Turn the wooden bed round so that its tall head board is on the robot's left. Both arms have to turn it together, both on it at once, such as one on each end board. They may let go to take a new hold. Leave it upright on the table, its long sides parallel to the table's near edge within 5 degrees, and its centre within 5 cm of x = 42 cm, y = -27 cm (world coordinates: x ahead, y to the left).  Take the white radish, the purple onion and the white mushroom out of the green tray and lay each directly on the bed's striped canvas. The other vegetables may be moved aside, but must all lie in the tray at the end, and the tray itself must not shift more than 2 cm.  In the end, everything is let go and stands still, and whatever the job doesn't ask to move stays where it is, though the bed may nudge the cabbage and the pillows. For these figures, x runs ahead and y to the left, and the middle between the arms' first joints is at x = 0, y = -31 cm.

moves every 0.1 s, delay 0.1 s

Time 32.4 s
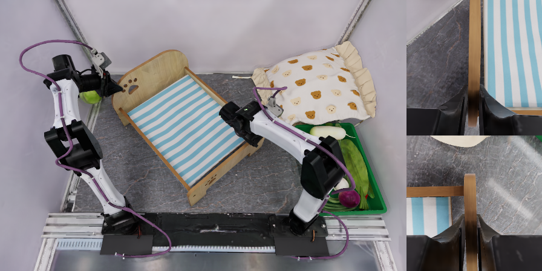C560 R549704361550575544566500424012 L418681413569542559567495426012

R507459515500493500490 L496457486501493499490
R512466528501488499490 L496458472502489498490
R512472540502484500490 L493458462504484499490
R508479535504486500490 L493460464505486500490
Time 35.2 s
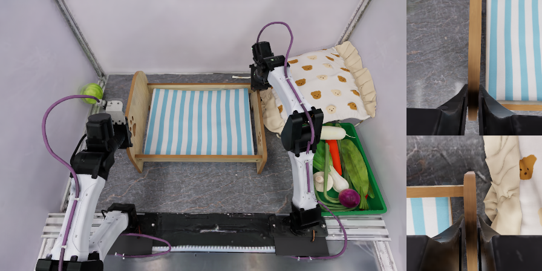C560 R556705425500582558600500499013 L429681362500552585600497503012

R499494517511498501490 L499490511513499500490
R499497517510498501490 L499493511512499500490
R499500517510498501490 L499496511510499500490
R499503517509498501490 L500499511509499500490
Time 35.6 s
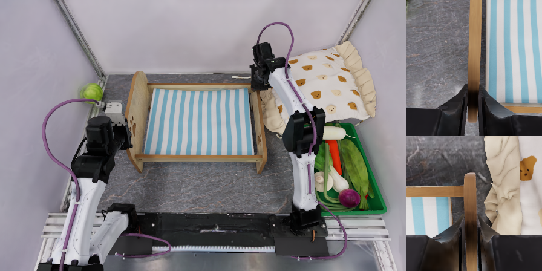C560 R556705425500580559600501499012 L429681362500548588600497502012

R499503517508499500490 L500498511508500500490
R499503517508499500490 L500496510508500500490
R500503516507499500490 L500496509507500500490
R500503516507499500490 L500496509506499500490
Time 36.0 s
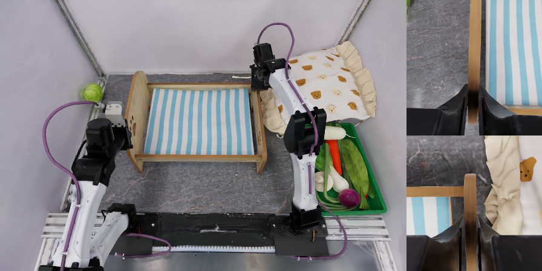C560 R556705425499580561600501500012 L429681362500546589600496502012

R499503516507499500490 L500496509506499500490
R499503516507499500490 L499496509506499500490
R500503515507499500490 L500496508506500500490
R500503514506499500490 L500496507505500500490
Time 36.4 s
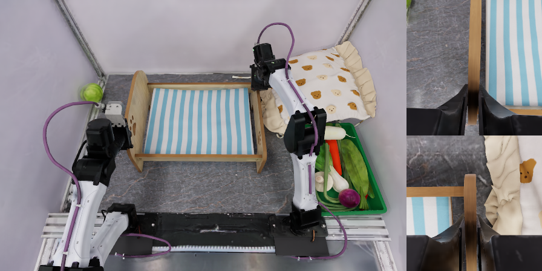C560 R556705426499579561600501500012 L429681363499545589600496502012

R499503514506499500490 L500496507504500500490
R499503513506499500490 L500496506504499500490
R500503513506499500490 L499496506504499500490
R499503512505499500540 L500496505503500500540
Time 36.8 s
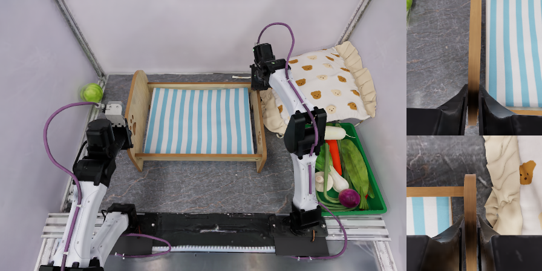C560 R556705426499578562600502500012 L429681363499544590600496502012

R499503511505499500540 L500496504503500500540
R499502510504499500540 L500497502501500500540
R499497507503499500519 L500502497498500500519
R499494506503499500515 L500505494497500500515
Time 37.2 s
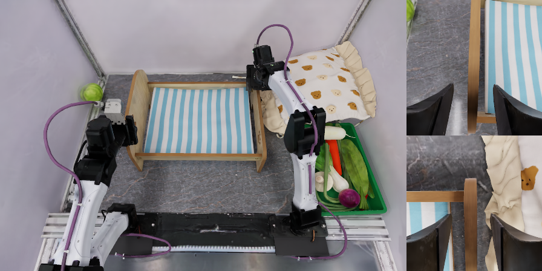C560 R556707428499577564600501501059 L429678366500538592600496502059

R500495503502500500508 L500506494496500500508
R500495502 L500506494496500500500
R500496501 L500507495496500500500
R500496500 L500504496
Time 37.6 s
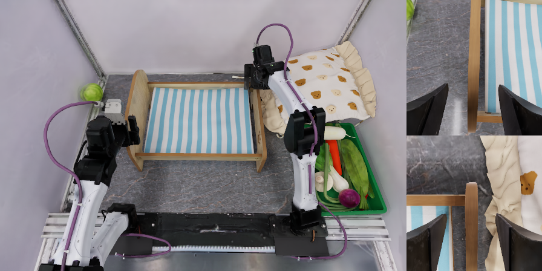C560 R556707429499576565600501501067 L429679365499540592600496502066

R500496500 L500502497
R500496500
R500496500
R500497500 L500498501
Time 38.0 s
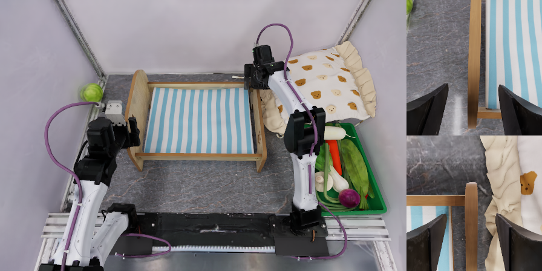C560 R556707429499576565600501501067 L429681364499542591600496502066

R500497500 L500498501
L500497501
L500497501
R500501498 L500497501
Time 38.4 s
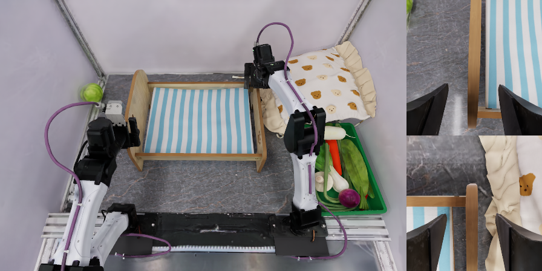C560 R556705430499575566600501501067 L429681364499543590600496502066

R500502498 L500497501
R500502498 L500497501
R500502498 L500497501
L500497501
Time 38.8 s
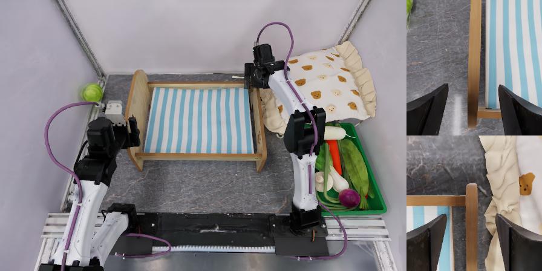C560 R556706429499575566600501501067 L429681364499543590600496502066

L500497501
L500497501
L500497501
L500498501
L500497501
L500498501
L500498501
L500498501
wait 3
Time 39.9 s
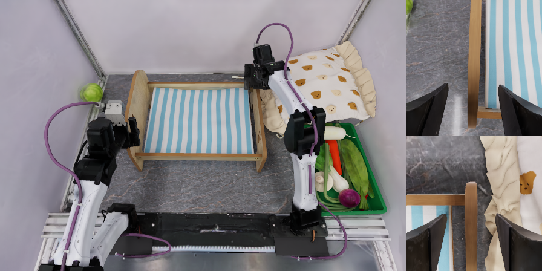C560 R556706429499576565600500501067 L429680364499542591600496502066

hold
R500498501
R500493497500500501510 L500494497
R500488493500500501510 L500489494
R500478486499501500507 L499480487
R500469478 L498478481
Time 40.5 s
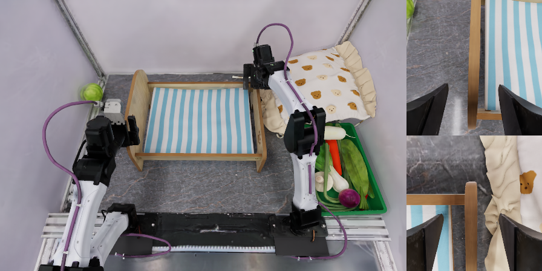C560 R556707428499577564600500501076 L429676365499539592600496502066

R502457465499502501500 L494477469496500501500
R504446456 L490478461495500501500
R507448440498504500500 L486487458493500501500
R509455430495506499500 L484495459491501501500
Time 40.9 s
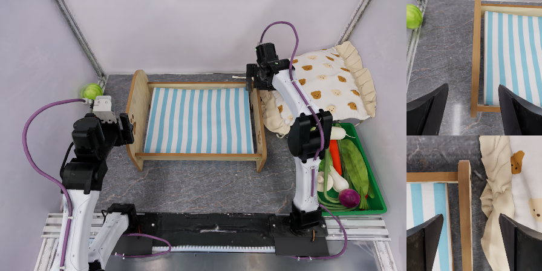C560 R559696418501578563600500498076 L426662357498534594600495504066

R511471421491507499500 L489505466490503501500
R513484415489508498500 L496512472489505500500
R516492412487509498500 L504516481491507500500
R516492412488509498500 L507514486493506500500
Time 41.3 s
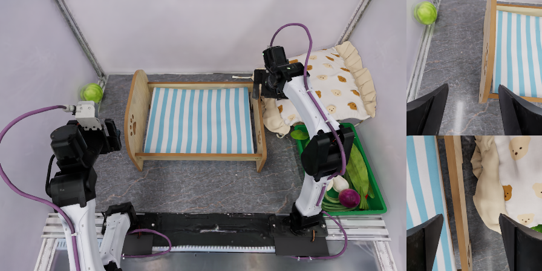C560 R563688394506583556600498491076 L421659349495537593600496507066

R519492414489509498500 L507512491494506500500
R523494414489509498500 L505511493495504500500
R533499418488509498500 L504510494495503500500
R540504421487509497500 L502510495495502500500
